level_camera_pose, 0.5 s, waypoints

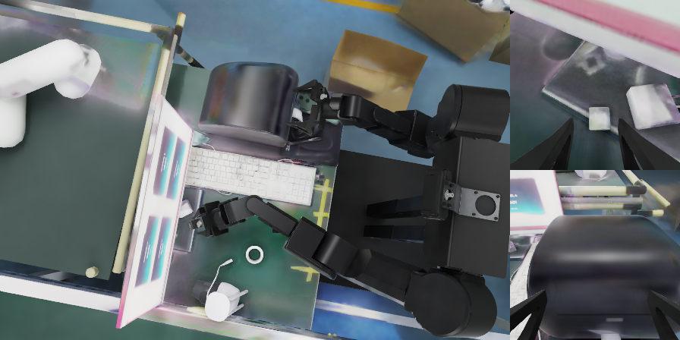R 119 1057 343, -91 38 17, 19 2 98, 99. L -173 1223 8, -73 64 -23, -31 -1 95, 44. Camera 1260, 1 99 15, 100 -1 0
R530764336409538517519502598099 L457806252427564477469499595044

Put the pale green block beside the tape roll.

L453809252428564475467500594044
